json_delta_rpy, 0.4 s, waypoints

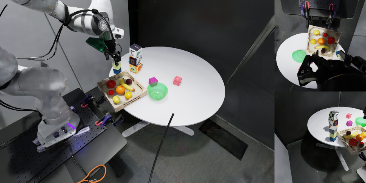R 400 53 280, 1 2 -100, -6 100 2, 88. Camera 55 -542 758, 46 48 -75, 73 -69 0

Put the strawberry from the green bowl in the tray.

{"arm": {"position": {"x": 20.6, "y": -6.6, "z": -8.0}, "rotation": {"roll": -0.9, "pitch": 0.6, "yaw": 0.8}}}
